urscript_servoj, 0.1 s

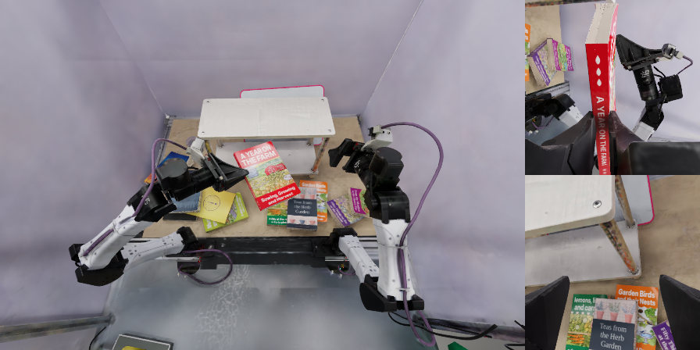R joints 3 41 68 -43 -3 16, 239 -273 363, 95 10 -30, 2 -96 -27, 88. L joints -53 44 65 -30 1 -81, 141 58 404, 58 -79 -19, 0 -24 97, 13. Camera -176 -3 952, 49 1 -87, 0 -100 -1
servoj([0.0513, 0.7220, 1.1902, -0.7491, -0.0606, 0.2720]) # right
rq_move(0) # right
servoj([-0.9299, 0.7728, 1.1302, -0.5296, 0.0167, -1.4209]) # left
rq_move(217) # left

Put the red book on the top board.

servoj([-1.0012, 0.8391, 1.2835, -0.6321, -0.3703, -1.5389]) # left
rq_move(255) # left
